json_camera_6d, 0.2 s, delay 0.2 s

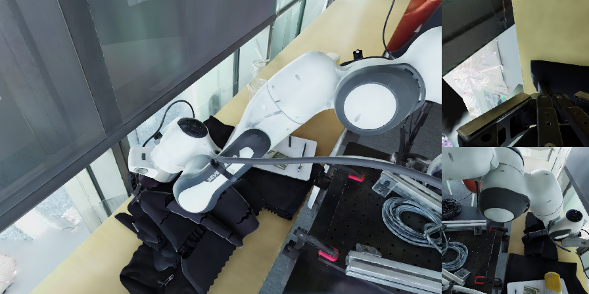R -251 156 883, -55 59 59, 69 72 -8, 0. Camera 747, 0 -72 -69
{"arm": {"position": [-0.251, 0.156, 0.883], "rotation": [0.473, -0.360, 0.804, 0.690, 0.719, -0.084], "gripper": 0.000}}

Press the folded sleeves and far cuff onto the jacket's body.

{"arm": {"position": [-0.236, 0.163, 0.879], "rotation": [0.474, -0.358, 0.804, 0.692, 0.716, -0.089], "gripper": 0.000}}
